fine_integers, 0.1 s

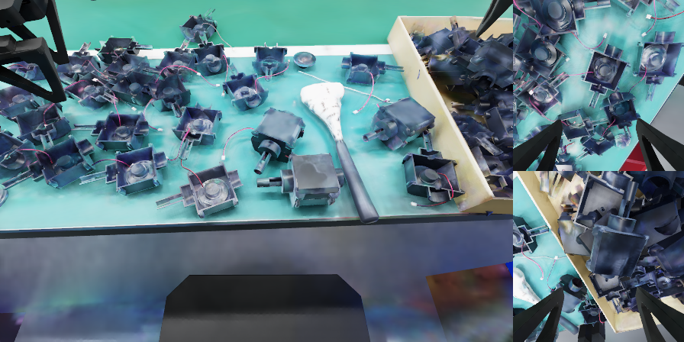R 537 -329 143, 2 1 -100, -44 -90 -2, 75. L 470 277 130, 0 -1 -100, -94 -34 0, 76. Base. Camera 219 27 316, 51 -1 -86, 0 -100 0
53674,-32915,14314,-30478,7116,-339,7509,47030,27726,12979,25681,-18019,120,7551,0,0,0

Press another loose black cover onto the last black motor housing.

54124,-33604,14515,-30328,7964,-373,7622,47030,27709,12967,25675,-18021,119,7585,0,0,4
